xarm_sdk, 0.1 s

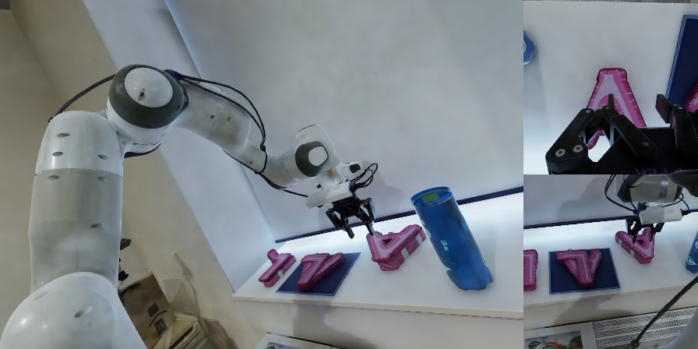R 624 -28 118, 1 -1 -100, -14 99 -1, 59. Camera 39 -464 421, 63 78 -2, 69 -57 -45
arm.set_servo_cartesian([623.6, -28.3, 117.7, -179.7, 0.3, -172.0])
arm.set_gripper_position(573)

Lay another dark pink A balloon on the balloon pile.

arm.set_servo_cartesian([621.7, -52.3, 121.8, -180.1, -0.1, -171.5])
arm.set_gripper_position(637)
